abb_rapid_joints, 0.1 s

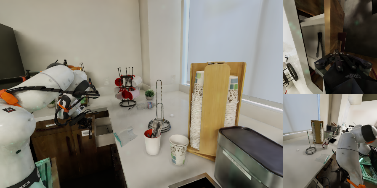R joints 32 67 42 -87 -87 115 40, 378 576 -71, 50 -15 -85, -82 25 -52, 1. Camera 144 -561 511, 55 80 -26, 82 -58 -5
MoveAbsJ [32.5,66.9,41.5,-87.2,-87.4,114.7,40.3], vmax, fine, tool0;
g_MoveTo 1.0;

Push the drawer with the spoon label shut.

MoveAbsJ [36.2,67.8,36.1,-81.9,-92.9,111.7,41.5], vmax, fine, tool0;
g_MoveTo 0.8;
